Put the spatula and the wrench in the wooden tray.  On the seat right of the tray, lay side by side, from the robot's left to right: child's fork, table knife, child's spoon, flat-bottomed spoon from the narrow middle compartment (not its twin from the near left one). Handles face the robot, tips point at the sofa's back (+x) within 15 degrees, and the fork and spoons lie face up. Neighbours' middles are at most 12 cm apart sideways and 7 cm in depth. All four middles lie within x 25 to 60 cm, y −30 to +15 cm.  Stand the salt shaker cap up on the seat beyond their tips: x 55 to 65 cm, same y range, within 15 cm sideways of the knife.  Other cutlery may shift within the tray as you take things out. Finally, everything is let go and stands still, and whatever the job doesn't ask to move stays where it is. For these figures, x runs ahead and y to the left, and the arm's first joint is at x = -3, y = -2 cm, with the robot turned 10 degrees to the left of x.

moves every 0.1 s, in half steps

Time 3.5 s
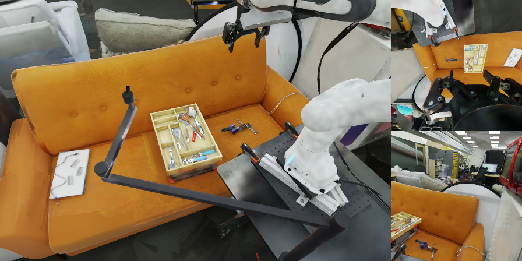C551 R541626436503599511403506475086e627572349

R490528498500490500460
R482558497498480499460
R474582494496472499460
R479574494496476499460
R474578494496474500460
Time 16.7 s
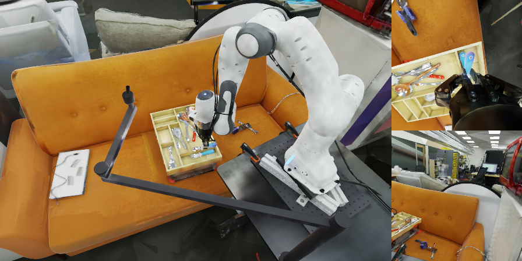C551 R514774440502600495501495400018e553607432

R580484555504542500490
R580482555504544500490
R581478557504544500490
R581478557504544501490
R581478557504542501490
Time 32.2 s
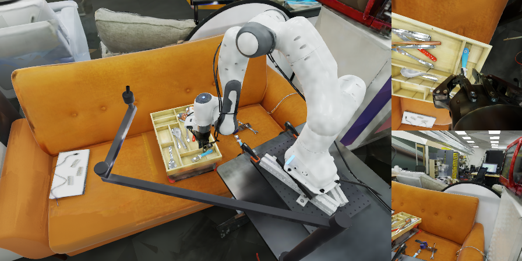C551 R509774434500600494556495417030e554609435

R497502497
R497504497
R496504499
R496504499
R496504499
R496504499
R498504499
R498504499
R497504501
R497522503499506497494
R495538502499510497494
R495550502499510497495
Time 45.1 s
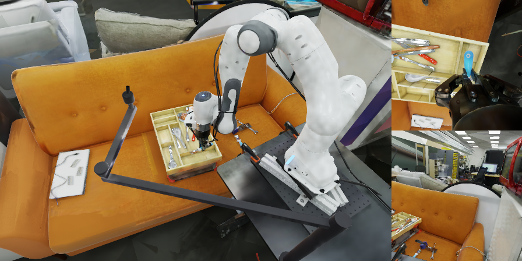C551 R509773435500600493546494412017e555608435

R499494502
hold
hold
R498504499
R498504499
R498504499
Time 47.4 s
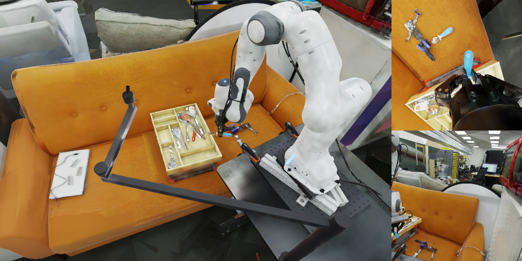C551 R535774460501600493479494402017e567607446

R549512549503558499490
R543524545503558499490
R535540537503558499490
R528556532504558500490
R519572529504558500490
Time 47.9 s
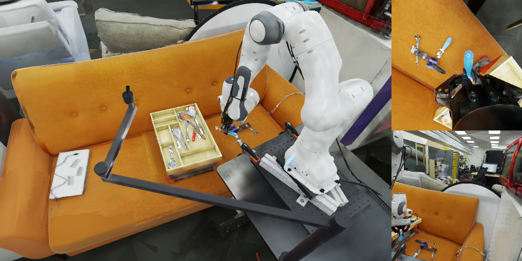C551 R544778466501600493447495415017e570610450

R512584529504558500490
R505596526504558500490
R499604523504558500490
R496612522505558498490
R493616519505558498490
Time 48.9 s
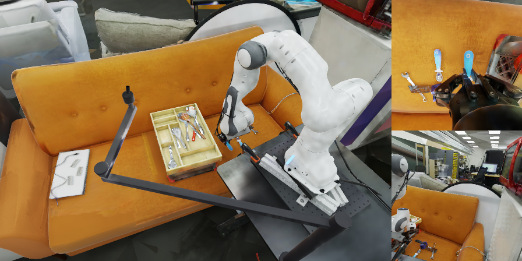C551 R547808468501600493408498462017e565638454

R489562517506516500490
R492550516506512500490
R492546514506510500490
R493540512506506500490
R493538512506506502490
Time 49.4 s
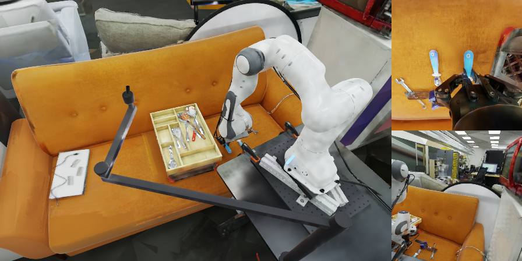C551 R546814468501600493406498466017e564645454

R493536512506504502490
R495536513504504500490
R495536513504504500490
R496532511
R496526509
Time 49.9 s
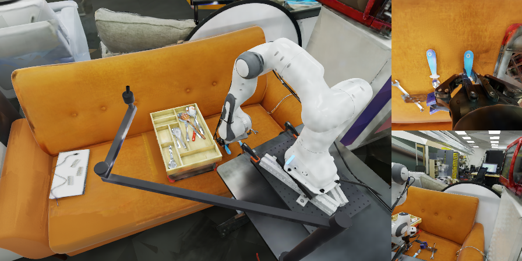C551 R546818468501600493406498466017e564648454

R496522509
R496516509
R496514509
R496514509
R497514507
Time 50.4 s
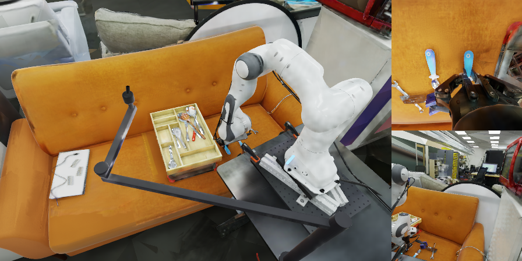C551 R545819469500600494406498467017e564649454

R499512508
R502510507
R504506506
R502502505
R503500503
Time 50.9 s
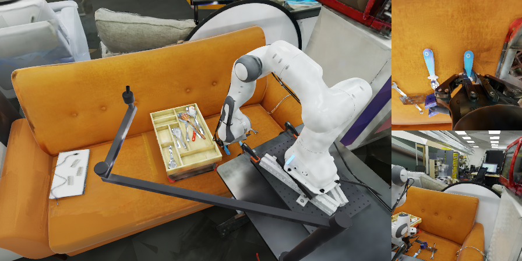C551 R545820469501600495405499468017e563651453

R503500503
R503500503
hold
hold
hold
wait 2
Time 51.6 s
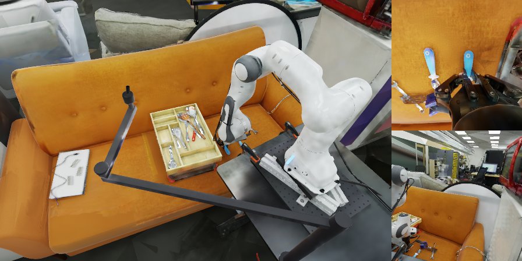C551 R545820470501600495405499468017e563651453

R499500497499500502514
R499500497499500502511
R499500497499500502511
hold
hold
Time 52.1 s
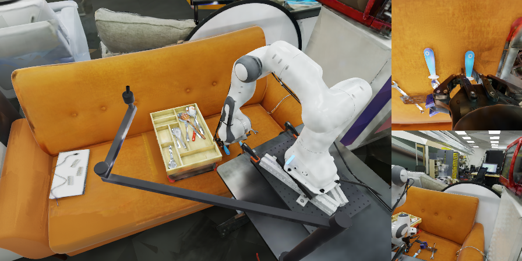C551 R546820470501600496405499468028e564651453

hold
hold
hold
hold
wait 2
R498470499
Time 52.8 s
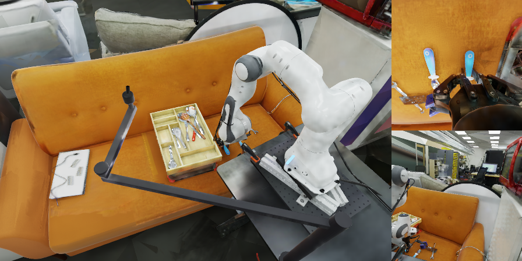C551 R545820470500600495405499469028e564650454

R499440502
R510400508500488500500
R521366512499478497500
R547382527499474497500
R573410537498474495500
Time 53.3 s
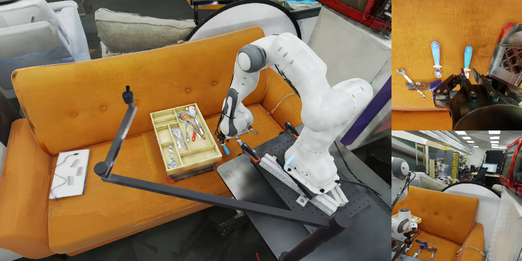C551 R546808474498600497408497460028e567641456

R593442543496476494500
R600466546496478494500
R597478549496478494500
R592482551496478494500
R562482535496482494500
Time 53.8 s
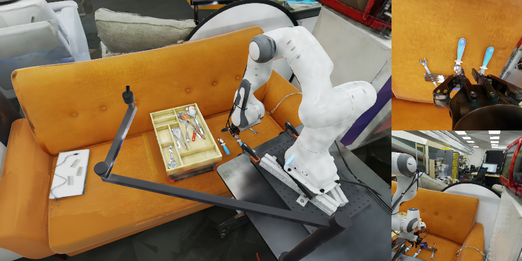C551 R563805483500600497414498449028e579636462

R557482540497482497500
R560484545498482495500
R571484556498480495500
R558486544498484495500
R561486547498484495500
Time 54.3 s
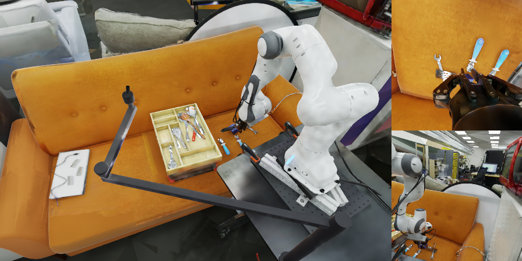C551 R573805491500600497419498441028e588636465

R565488549498482495500
R568488552498480495500
R555490545498484495500
R550492541497486497500
R543492534497486497500
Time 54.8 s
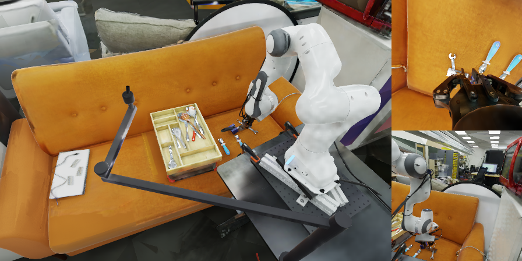C551 R584804499501600497425499434028e597636467

R535494531497488497500
R528496526497488497500
R522496521497490497500
R516498519497492497500
R513498516496492499500
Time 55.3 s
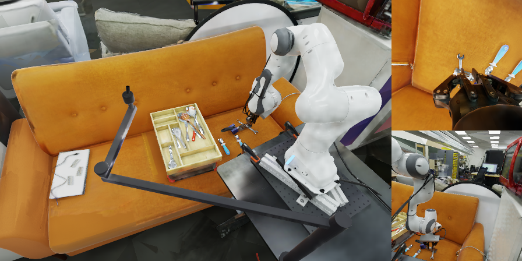C551 R590804503502600497428499430028e602636468

R513500516496494499500
R513500516496494499500
R516500515496494499500
R509500510497494497500
R503500508
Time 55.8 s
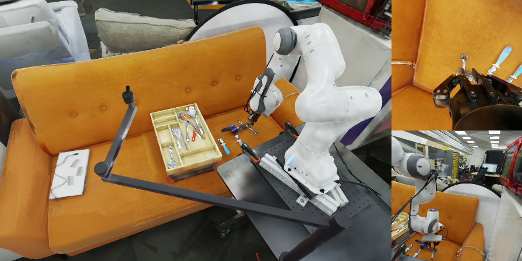C551 R592804505502600496430499429028e604636468

R500500504
R499500504
hold
hold
R499500504
hold
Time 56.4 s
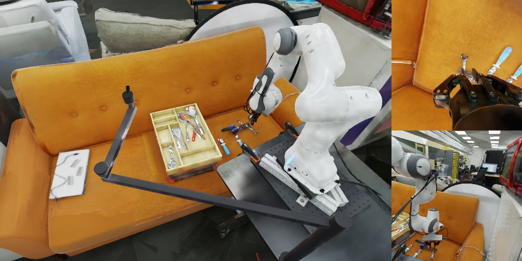C551 R592804505503600495431499428028e604636468

hold
hold
hold
hold
hold
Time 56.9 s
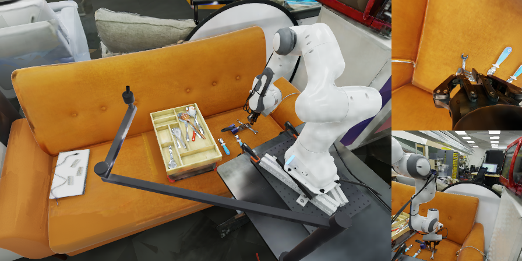C551 R592804505503600495431499427028e604636468

hold
hold
hold
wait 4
R501522498502504501500
R501546496
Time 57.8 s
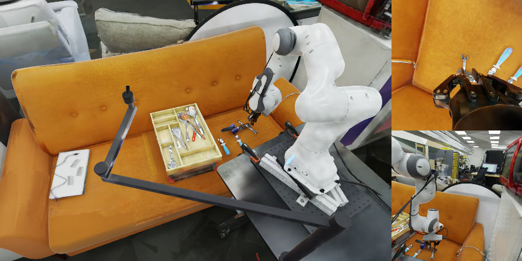C551 R593804505504600495432499427028e603638468

R502564494502506501500
R501570498502506501500
R497556501503506503500
R497548507504506501500
R496538509504504501500
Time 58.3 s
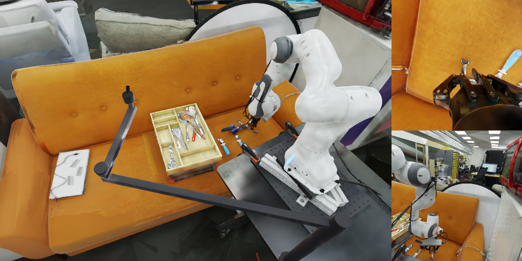C551 R593814503504600494431499428028e603646468

R496534509504504501500
R497524507
R497522507
R498520506
R498522506
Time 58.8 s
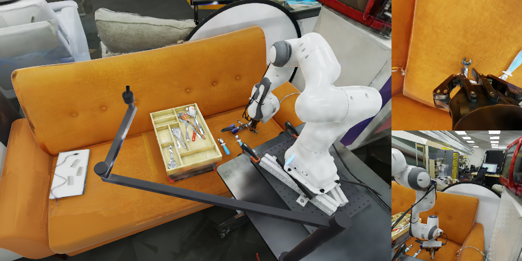C551 R593818504504600494431499428028e603650468

R499524504
R497524503
R496518505
R496512505
R498506506
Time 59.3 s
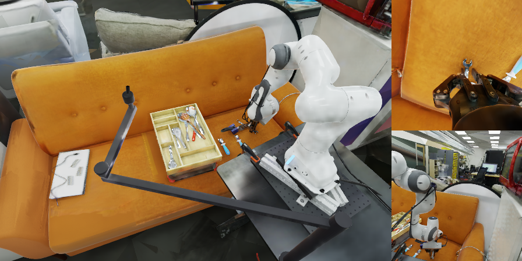C551 R593821504504600495431499428028e603653468

R498504506
R497502503
R497502503
R497502501
R497502501
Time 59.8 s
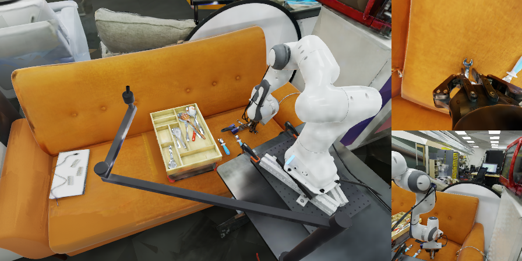C551 R593821504504600495430499429028e603653468

hold
hold
hold
hold
R500502500500500500472
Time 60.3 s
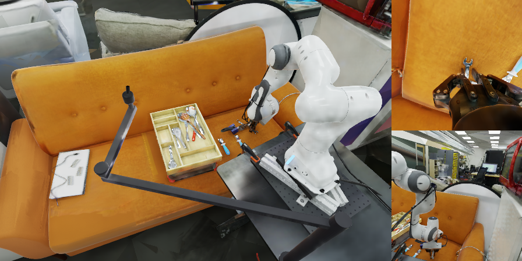C551 R593821504504600496430499429026e603654468

R500502500500500500472
R499502497500500500474
R498502495499500502485
R497502492497500501489
R497502492497500501489
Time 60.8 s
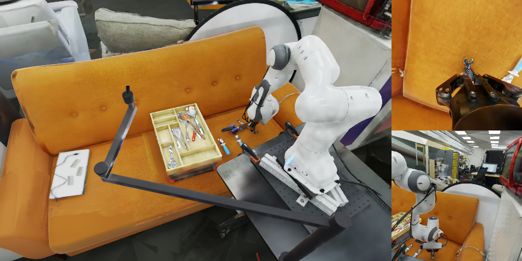C551 R593821505504600496429500429011e603654468

R497502492497500501489
R497502492
R497502492
R497502492
R498502493
R509500495500516500490
R519500497500532500490
R529498498501544498490
R541496499501550498490
R549492500501554496490
